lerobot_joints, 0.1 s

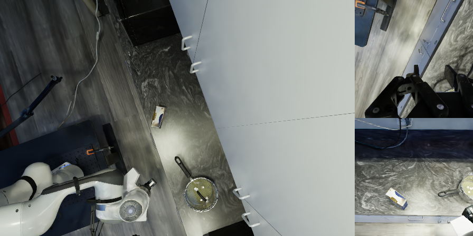R joints -15 -16 -5 -132 -2 117 49, 435 -160 256, 0 0 -100, 93 37 0, 50. Camera 662 19 1404, 2 6 -100, 93 -36 0
{"j1.pos": -14.9, "j2.pos": -16.0, "j3.pos": -4.8, "j4.pos": -132.4, "j5.pos": -2.2, "j6.pos": 117.3, "j7.pos": 48.5, "grip.pos": 56}

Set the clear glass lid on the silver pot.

{"done": true}
